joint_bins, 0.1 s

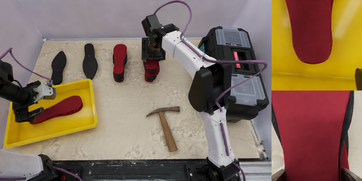R joints 25 137 128 -52 13 22, 512 -94 100, 51 -1 -86, -1 -100 0, 56. L joints 25 90 65 -65 10 93, 246 424 94, 6 -15 -99, -93 -36 0, 89. Camera 0 -7 694, 49 -1 -87, -1 -100 0

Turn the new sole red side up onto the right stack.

128 128 126 129 128 128 47 128 128 128 129 128 128 254
